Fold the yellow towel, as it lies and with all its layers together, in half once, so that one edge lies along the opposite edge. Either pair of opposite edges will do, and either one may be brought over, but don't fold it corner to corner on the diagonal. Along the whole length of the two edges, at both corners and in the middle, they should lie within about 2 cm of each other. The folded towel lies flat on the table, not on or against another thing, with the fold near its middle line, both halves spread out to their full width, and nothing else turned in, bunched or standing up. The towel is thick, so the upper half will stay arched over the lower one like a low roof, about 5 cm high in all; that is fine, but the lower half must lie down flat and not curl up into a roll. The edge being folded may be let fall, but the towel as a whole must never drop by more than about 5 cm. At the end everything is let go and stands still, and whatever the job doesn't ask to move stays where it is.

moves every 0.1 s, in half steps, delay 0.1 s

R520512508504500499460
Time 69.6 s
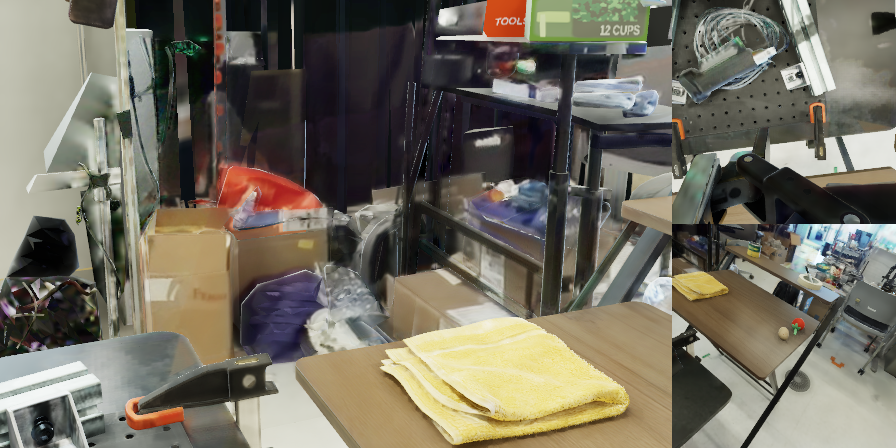C516 R466509367478597502469491595089e381409308

R541524517507500500460
R564538528513502501460
R578550535516502501464
R586554540518500505473
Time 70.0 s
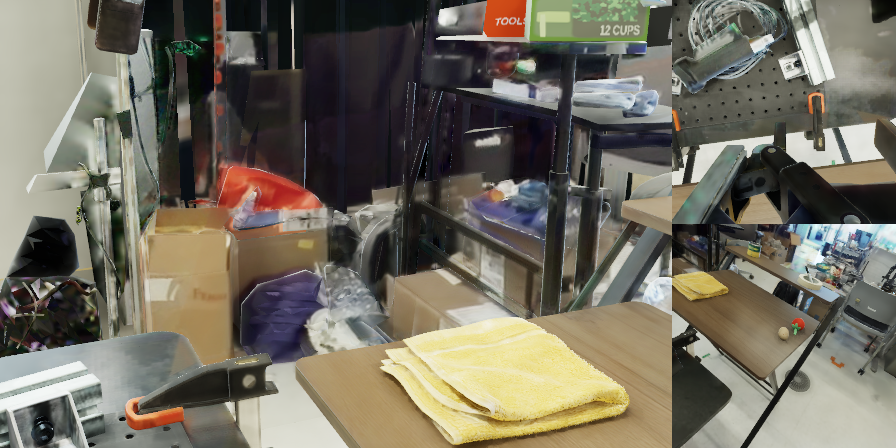C516 R470512369479598505469489595062e385407310

R569540532513500505483
R573538534513500505492
R579538540514500502500
R590540545517500503500
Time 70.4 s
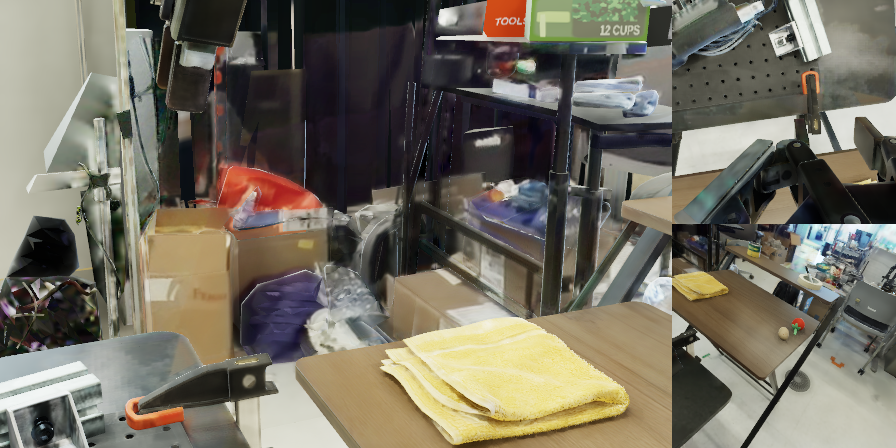C516 R479519372478597511470483594039e397402315

R571532536514500502500
R574536536514500502500
R579540540516502501500
R587546544517502500500
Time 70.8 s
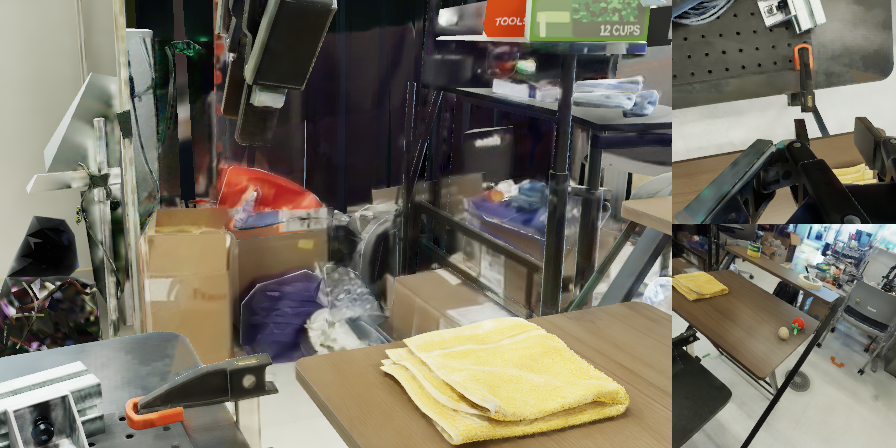C516 R487524376478596516471478593039e408400320

R571536536513500501500
R575542538513500501500
R580544541514500500500
R589548547517500500500
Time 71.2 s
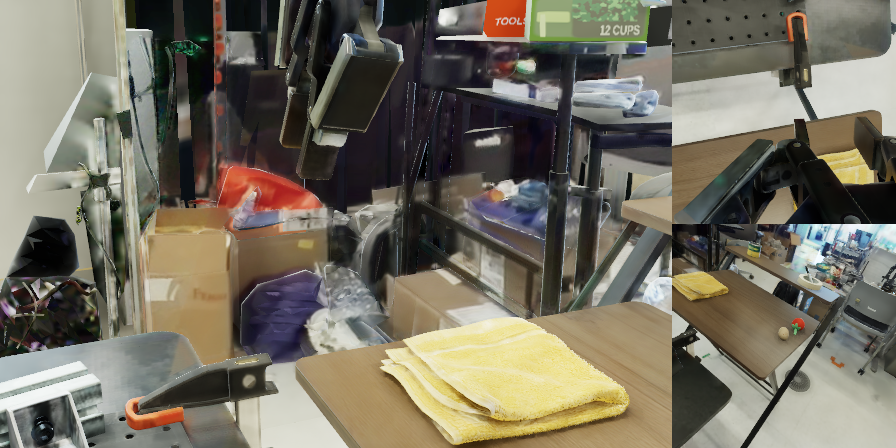C516 R497530380477595523472471592039e422399326

R572538537514500500500
R576544539514500500500
R580546541513500498500
R588550546516500499500
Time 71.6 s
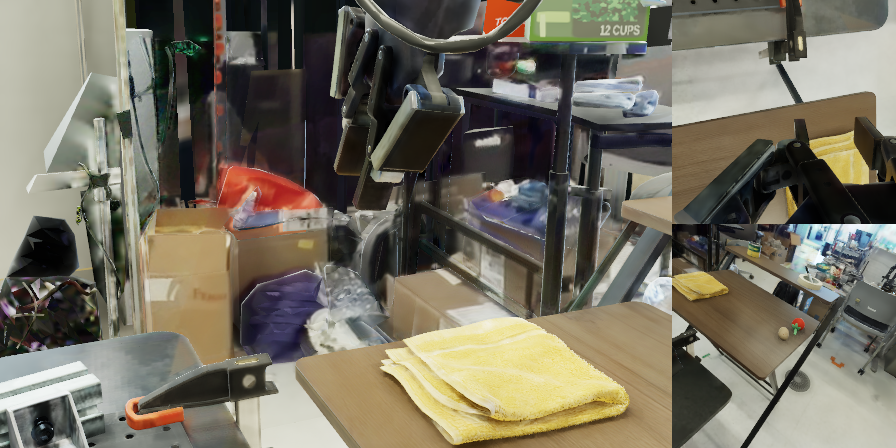C516 R506536384477593529473465590039e433401331

R572540537513500498500
R577546537513500498500
R582550537515500497500
R590554542517502496500
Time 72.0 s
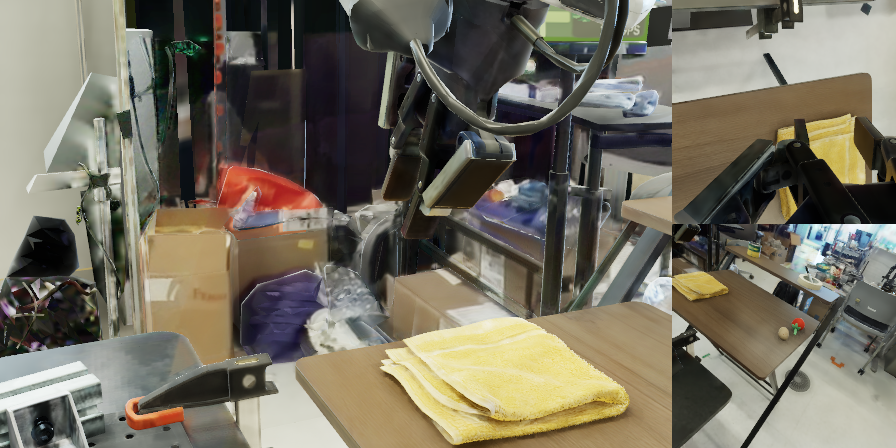C516 R513541388476591534473461588039e443404336

R576544532512502496500
R577548534512502496500
R581550539515500497500
R588554546518500497500
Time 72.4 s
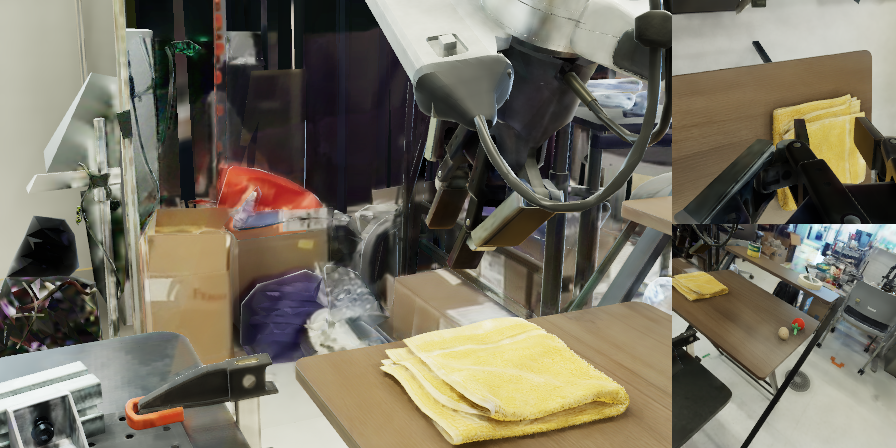C516 R521548392477589539474456586039e453409340

R574544536513500498500
R574550539513502498500
R574552543516502499500
R580556549519502499500
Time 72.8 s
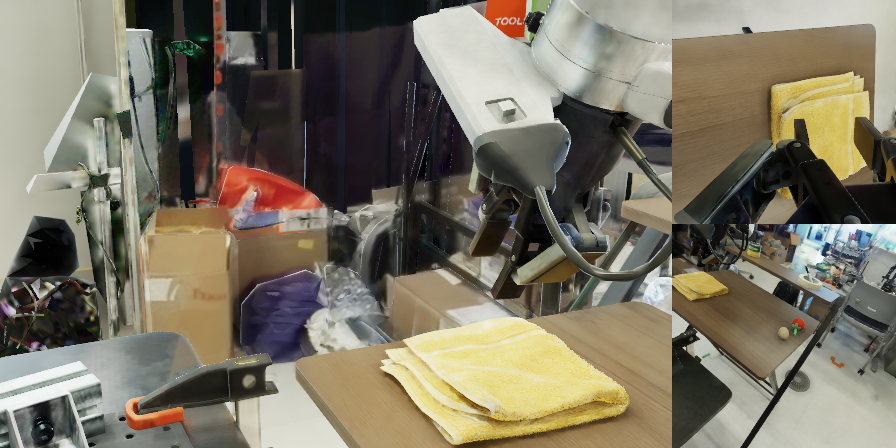C516 R531555397477587544474451583039e463417344

R566544539516500499500
R566550539516500499500
R567554543519500499500
R570556548519500499500
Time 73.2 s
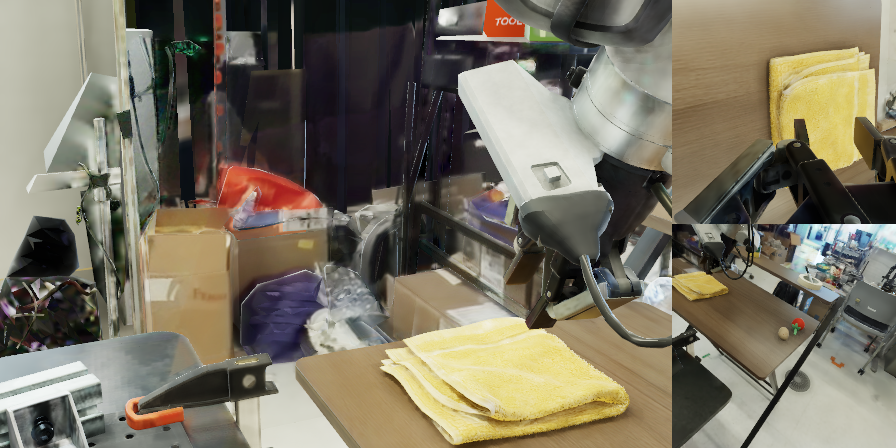C516 R538562400478585549475447581039e471424346

R560546541517500500500
R549546539516500499500
R540540536514500500500
R534534535514500500500
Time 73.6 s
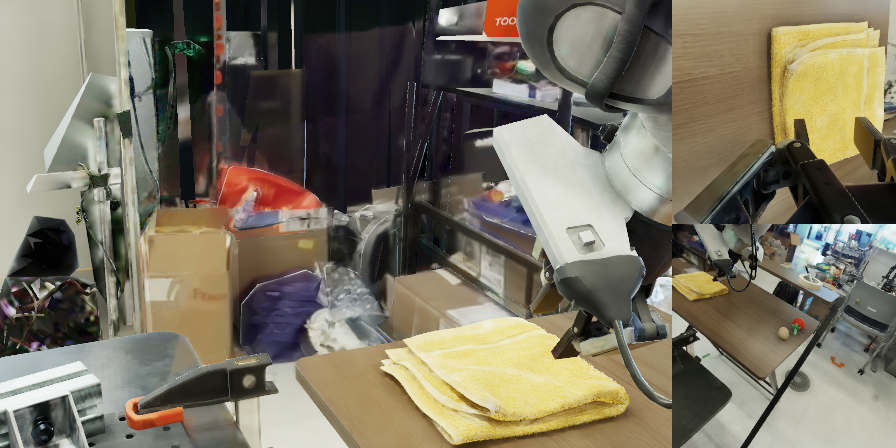C516 R545570405478582553475443578039e478432347

R530528533514500500500
R528522529513500498500
R524518524512500499500
R522514521512500499500
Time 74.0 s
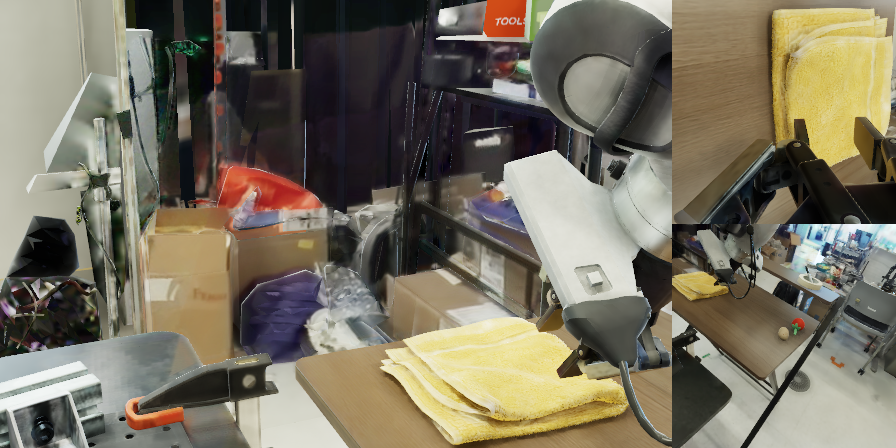C516 R547576408478580556475440576039e482439347

R522512521510500498500
R521510519510500498500
R521510519509502499500
R519506516509502499500
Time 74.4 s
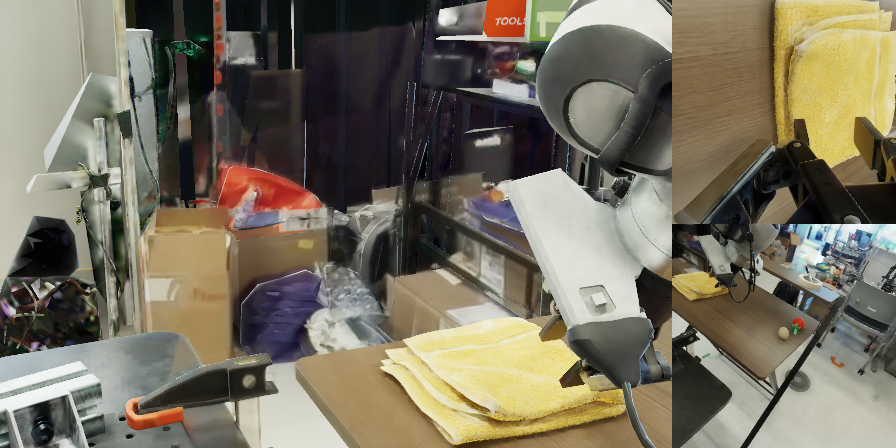C516 R548579410478579558475438575039e484442347

R518502515507500500500
R515498511507500500500
R515494511506500498500
R512494511506500498500
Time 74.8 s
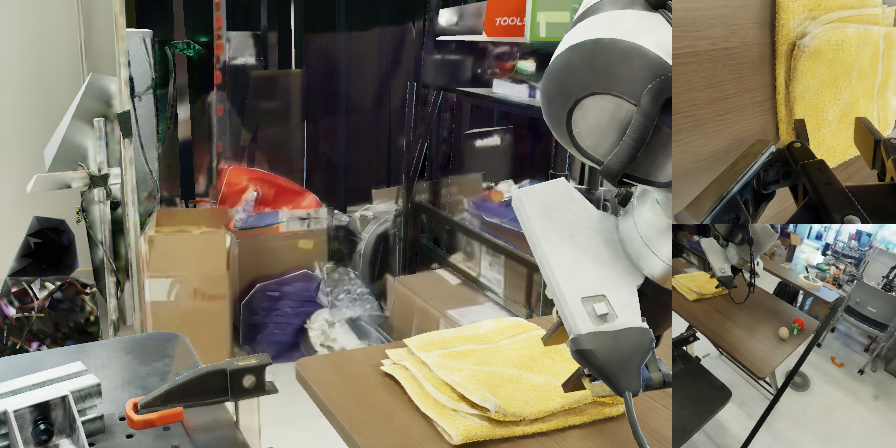C516 R549580410478578559476438574039e485443348

R511494509506500498500
R509494509506500498500
R506498505
hold
